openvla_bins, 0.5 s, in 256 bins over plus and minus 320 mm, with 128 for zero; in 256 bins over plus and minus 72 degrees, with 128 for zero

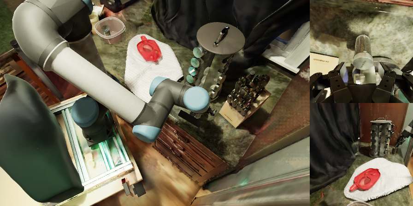R 203 15 822, 27 9 96, -82 -49 28, 63. Camera 834, 0 -49 -87

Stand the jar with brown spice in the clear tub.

129 129 133 128 128 128 62
